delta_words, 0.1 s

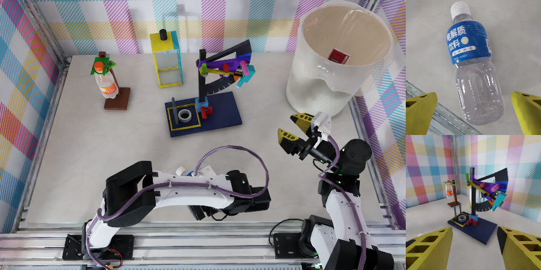R 221 704 436, -73 -4 68, 68 0 73, 54. L 6 883 300, -29 87 40, 83 1 56, 89. Camera 948, -1 87 50, 100 1 0

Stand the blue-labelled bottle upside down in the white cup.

R up 2 near 1 tipaway 1 open 1 L right 1 down 23 away 6 tipaway 1 tipright 1 open 1
